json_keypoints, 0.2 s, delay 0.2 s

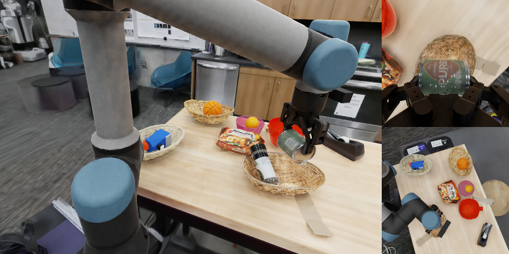R 403 -287 145, -1 0 -100, -66 -75 1, 74. Camera -182 -321 467, 74 48 -48, 55 -84 2
{"arm": {"points": [404.1, -287.3, 264.8, 434.3, -252.3, 144.5, 372.0, -322.4, 145.1]}}

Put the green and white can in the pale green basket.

{"arm": {"points": [404.1, -287.2, 277.2, 421.0, -267.3, 157.0, 385.3, -307.5, 157.4]}}
